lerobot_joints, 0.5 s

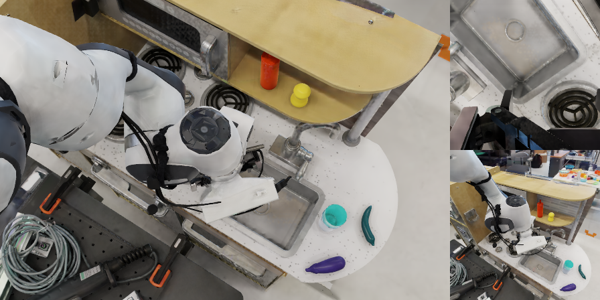R joints 11 40 -16 -127 53 169 -105, 530 -113 138, 13 -3 -99, -79 61 -12, 88. Camera 287 -270 1078, 29 19 -94, 56 -83 0
{"j1.pos": 10.5, "j2.pos": 39.5, "j3.pos": -15.7, "j4.pos": -126.5, "j5.pos": 52.7, "j6.pos": 168.9, "j7.pos": -105.5, "grip.pos": 100}

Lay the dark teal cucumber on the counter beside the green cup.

{"j1.pos": 11.7, "j2.pos": 36.8, "j3.pos": -15.3, "j4.pos": -129.5, "j5.pos": 54.9, "j6.pos": 170.0, "j7.pos": -104.9, "grip.pos": 100}
